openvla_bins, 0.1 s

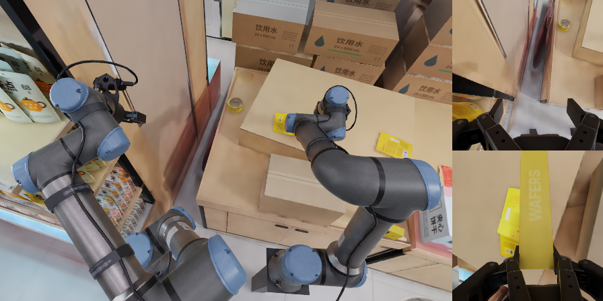R 436 -143 1200, 9 19 98, -12 98 -18, 41. L -329 -102 837, 4 6 100, 100 7 -4, 88. Camera 1364, 2 -53 -85

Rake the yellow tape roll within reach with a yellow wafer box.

110 113 131 133 123 128 5 128 128 128 128 128 128 255
